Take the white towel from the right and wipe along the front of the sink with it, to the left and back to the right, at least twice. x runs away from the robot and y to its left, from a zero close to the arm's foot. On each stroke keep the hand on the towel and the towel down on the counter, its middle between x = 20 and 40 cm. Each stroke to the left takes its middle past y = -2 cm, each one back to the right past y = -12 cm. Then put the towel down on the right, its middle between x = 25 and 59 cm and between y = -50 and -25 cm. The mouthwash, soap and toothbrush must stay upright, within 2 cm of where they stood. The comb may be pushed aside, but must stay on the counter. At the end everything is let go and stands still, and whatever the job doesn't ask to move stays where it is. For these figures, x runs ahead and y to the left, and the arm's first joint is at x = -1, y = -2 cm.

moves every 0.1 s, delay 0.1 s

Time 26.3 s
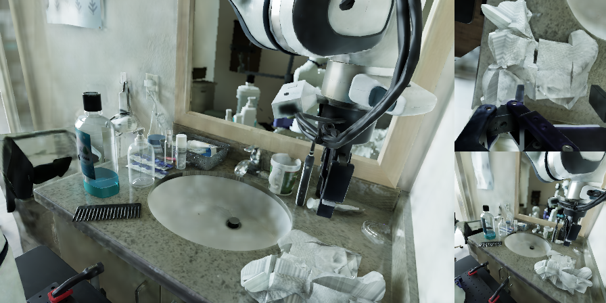C523 R545558343501600505530495595077e435456303

R502500491494502501505
R503502491494503501500
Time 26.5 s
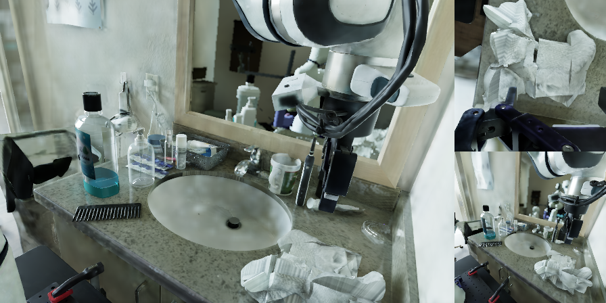C523 R544556343501600505530495595087e434456302

R503502491494503501500
R503501493495502501500
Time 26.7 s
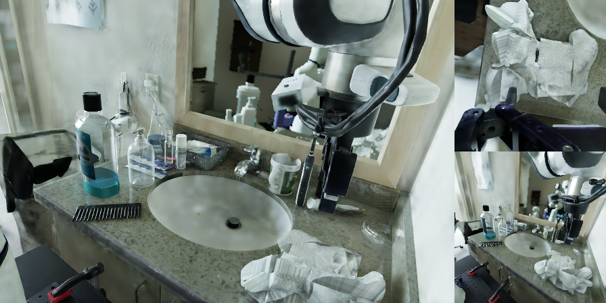C523 R544557342501600504531496595087e435456302

R504500496497501501500
R504499498
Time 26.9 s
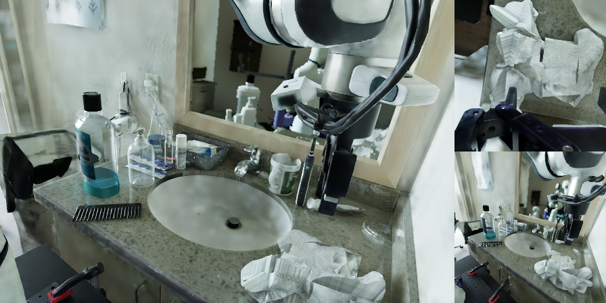C523 R544557341500600501532499595087e435456302

R504499499
R502499499
